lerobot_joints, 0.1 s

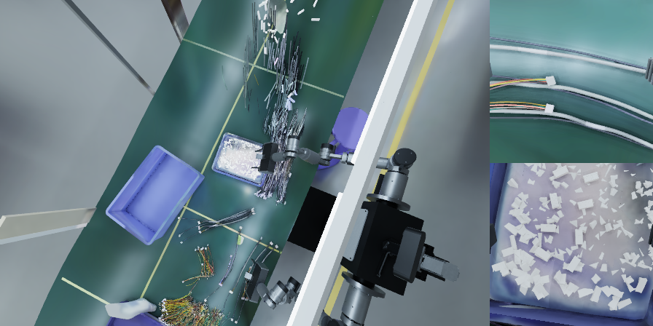R joints 154 -97 -96 -66 4 100 0, 598 -180 172, 48 11 -87, 20 -98 -1, 92. L joints -110 -85 107 -132 -7 134 -23, 392 401 124, 28 2 -96, 2 -100 -1, 92. Camera 573 20 1331, 6 -13 -99, -92 -39 0
{"right_j1.pos": 153.6, "right_j2.pos": -97.0, "right_j3.pos": -96.1, "right_j4.pos": -66.3, "right_j5.pos": 4.1, "right_j6.pos": 100.5, "right_j7.pos": 0.2, "right_grip.pos": 100, "left_j1.pos": -109.5, "left_j2.pos": -84.7, "left_j3.pos": 107.4, "left_j4.pos": -132.5, "left_j5.pos": -7.5, "left_j6.pos": 134.2, "left_j7.pos": -23.2, "left_grip.pos": 100}

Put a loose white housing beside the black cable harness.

{"right_j1.pos": 156.2, "right_j2.pos": -98.0, "right_j3.pos": -96.2, "right_j4.pos": -60.8, "right_j5.pos": 3.3, "right_j6.pos": 97.7, "right_j7.pos": 1.0, "right_grip.pos": 100, "left_j1.pos": -109.5, "left_j2.pos": -84.7, "left_j3.pos": 107.4, "left_j4.pos": -132.5, "left_j5.pos": -7.5, "left_j6.pos": 134.2, "left_j7.pos": -23.2, "left_grip.pos": 100}
